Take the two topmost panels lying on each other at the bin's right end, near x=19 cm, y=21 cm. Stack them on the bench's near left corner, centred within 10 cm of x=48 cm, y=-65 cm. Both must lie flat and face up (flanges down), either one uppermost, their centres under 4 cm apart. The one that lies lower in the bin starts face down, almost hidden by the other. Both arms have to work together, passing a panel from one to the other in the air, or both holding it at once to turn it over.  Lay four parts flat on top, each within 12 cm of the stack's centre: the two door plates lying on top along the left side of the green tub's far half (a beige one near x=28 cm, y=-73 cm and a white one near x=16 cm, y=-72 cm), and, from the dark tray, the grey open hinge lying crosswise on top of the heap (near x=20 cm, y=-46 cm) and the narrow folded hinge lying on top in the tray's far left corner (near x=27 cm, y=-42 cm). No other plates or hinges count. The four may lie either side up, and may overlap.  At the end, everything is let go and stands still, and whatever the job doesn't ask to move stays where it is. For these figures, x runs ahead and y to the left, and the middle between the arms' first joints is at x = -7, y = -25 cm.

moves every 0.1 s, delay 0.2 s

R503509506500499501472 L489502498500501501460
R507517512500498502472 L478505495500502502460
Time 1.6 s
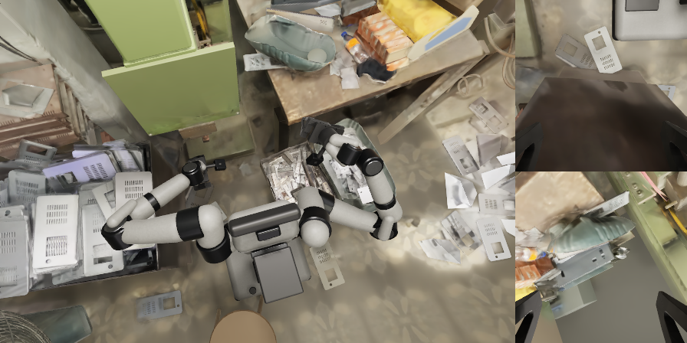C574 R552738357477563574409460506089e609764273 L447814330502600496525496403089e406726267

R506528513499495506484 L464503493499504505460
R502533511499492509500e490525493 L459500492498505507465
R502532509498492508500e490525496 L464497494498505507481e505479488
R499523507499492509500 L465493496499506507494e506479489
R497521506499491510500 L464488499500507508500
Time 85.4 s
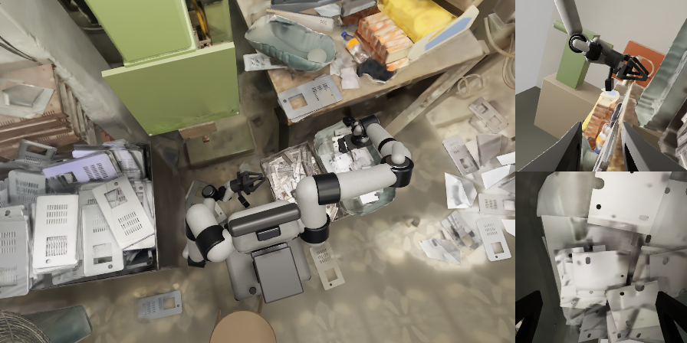C574 R607827365492600499595508532088e605718308 L512812330592468522537588471030e448804251

R505508487e505503496
R506508486498500499500
R505505489
R501506493
R500508495
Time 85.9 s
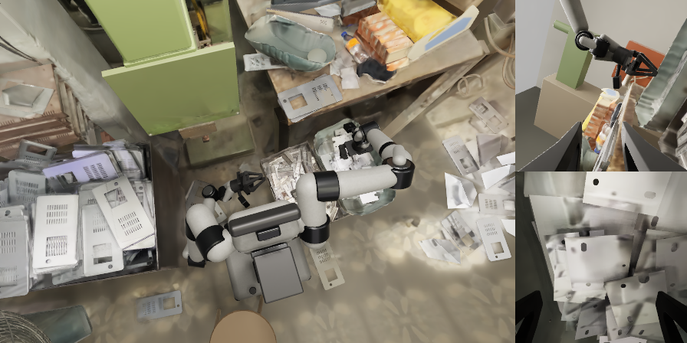C574 R609831359493600497595507532088e606719307 L512812330592468522537588471030e448804251

R500509495
R500509495
R500508496
R501506496
R501503497
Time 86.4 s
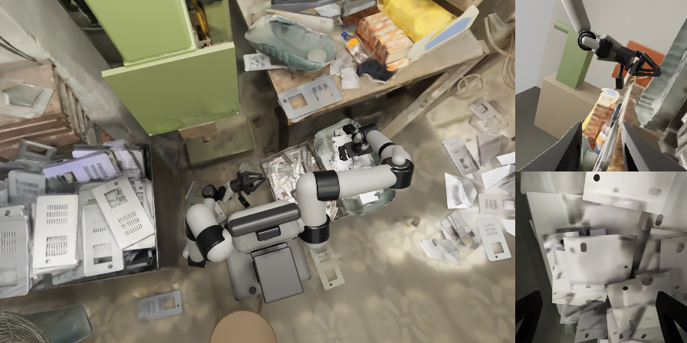C574 R608833359493600497594508532088e606720308 L512812330592468522537588471030e448804251

R501502497
R501502497
R501502496
R501502497
R500501498
hold
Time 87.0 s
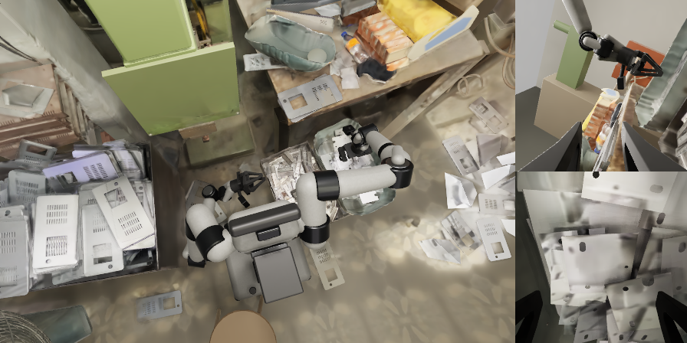C574 R608834358493600496594508532088e606720308 L512812330592468522537588471030e448804251

hold
R499512499499501500500
R498520499
R496524499499501502500
R495516500
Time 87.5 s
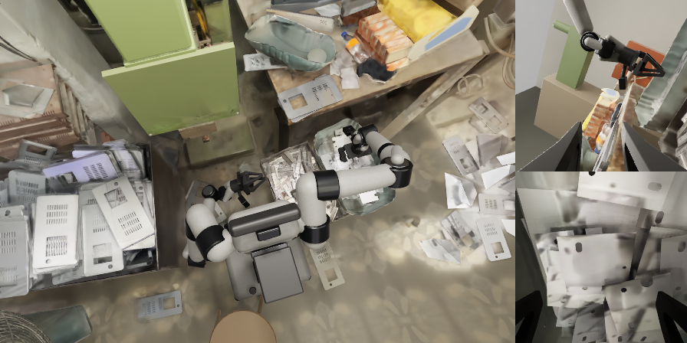C574 R609838357494600495595507531088e606722309 L512812330592468522537588471030e448804251

R497511501
R497509503
R498509503
R498508502
R499506503
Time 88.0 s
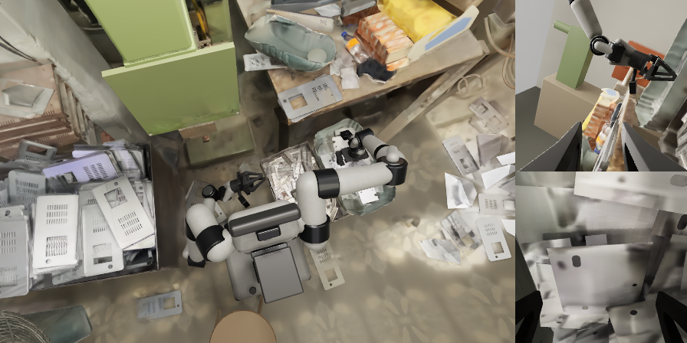C574 R608845356493600494595509531088e605727311 L512812330592468522537588471030e448804251

R499505504
R500505504
R499505504
R500503503
R500500503
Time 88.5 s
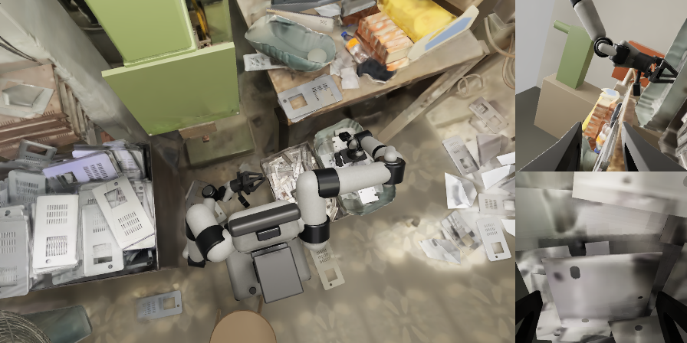C574 R607848356492600494595509530088e605730313 L512812330592468522537588471030e448804251

R500500504
R500500504
R499500504
R500500504
R499501503
R499500503
R499500503
R500500503
R499500503
R500501503
R500501503
R499500503500501500495
R499500503500500500495
R499500502500500500493
R499500501500500500493
R500499500500500500493
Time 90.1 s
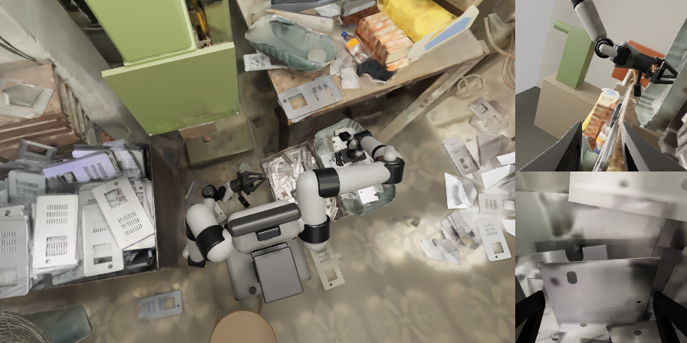C574 R607849357492600494595509530083e605730313 L512812330592468522537588471030e448804251

R500499501500500500493
R501499501500500500493
R500499500500500500493
R500500500500500500495
R500500500500500500495
